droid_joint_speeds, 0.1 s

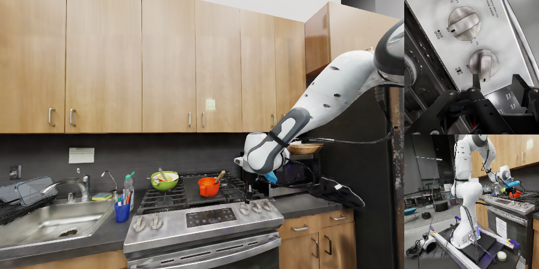R joints 1 3 -11 -135 -8 153 -42, 564 -101 292, 25 -12 -96, -59 77 -25, 44. Camera 173 474 605, 80 -60 3, -60 -80 -1

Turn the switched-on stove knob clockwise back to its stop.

[0.00, 0.00, -0.01, 0.00, 0.00, 0.01, -0.01, 0.50]
